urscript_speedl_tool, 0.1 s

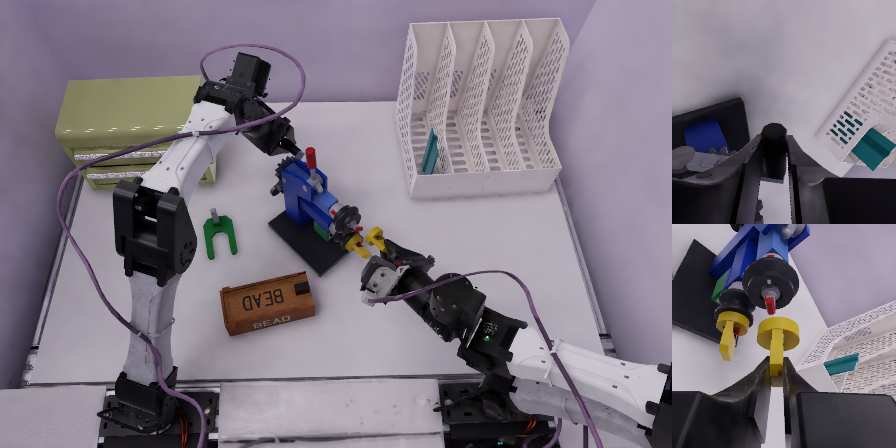R 105 765 404, -62 13 78, 46 -74 49, 9. L -86 797 663, 23 85 48, 63 -50 60, 19. Camera 952, 2 86 51, 100 -2 0

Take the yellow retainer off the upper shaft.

speedl(in_tool([-0.132, 0.049, -0.008, 0.25, -0.97, 0.67]), a=5) # right
rq_move(255) # right
speedl(in_tool([0.000, 0.000, 0.000, 0.00, 0.00, 0.00]), a=5) # left
rq_move(255) # left
